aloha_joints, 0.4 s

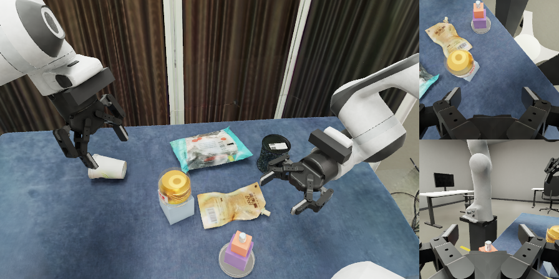R joints 133 -36 -150 -122 32 78 163, 340 -177 185, -57 82 0, 82 57 0, 84. L joints 27 -12 -25 -137 -28 109 92, 405 174 255, -22 -38 -90, -86 51 0, 85. Camera -57 -3 722, 73 -5 -68, -4 -100 3
[0.469, -0.209, -0.437, -2.395, -0.491, 1.898, 1.602, 1.00, 2.314, -0.627, -2.621, -2.138, 0.561, 1.355, 2.842, 0.99]

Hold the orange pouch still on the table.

done
